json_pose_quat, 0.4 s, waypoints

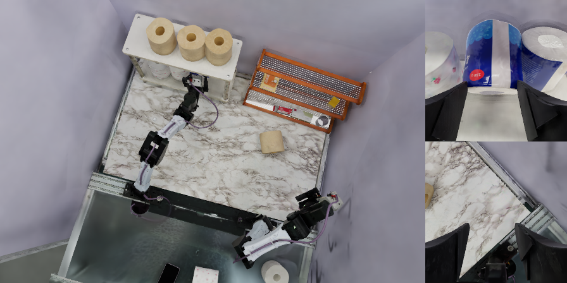R 162 -456 299, 50 -48 -72, -69 -72 0, 69. L 643 169 158, 100 6 -1, 6 -100 1, 72. Camera 98 -43 1522, 17 4 -98, 25 -97 0
{"right": {"position": [0.162, -0.456, 0.299], "rotation": [0.138, 0.861, -0.346, 0.346], "gripper": 0.069}, "left": {"position": [0.643, 0.169, 0.158], "rotation": [0.018, -0.711, -0.027, -0.702], "gripper": 0.072}}

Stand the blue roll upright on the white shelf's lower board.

{"right": {"gripper": 0.067}, "left": {"position": [0.632, 0.171, 0.153], "rotation": [0.033, -0.721, -0.032, -0.691]}}
